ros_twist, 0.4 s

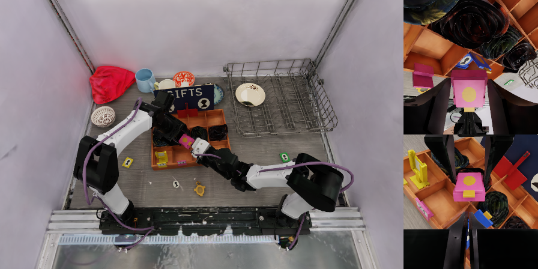R 249 28 140, 67 71 -22, 73 -59 33, 0. L 307 93 123, 20 -27 -94, 74 -59 33, 47. Camera -167 -5 978, 50 1 -87, -1 -100 -2

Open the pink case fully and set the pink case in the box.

right_twist: {linear: {x: 0.016, y: 0.014, z: -0.005}, angular: {x: 0.00, y: 0.00, z: 0.00}}
right_gripper: {position: 0.000}
left_twist: {linear: {x: 0.002, y: -0.001, z: 0.001}, angular: {x: 0.00, y: 0.00, z: 0.00}}
left_gripper: {position: 0.001}
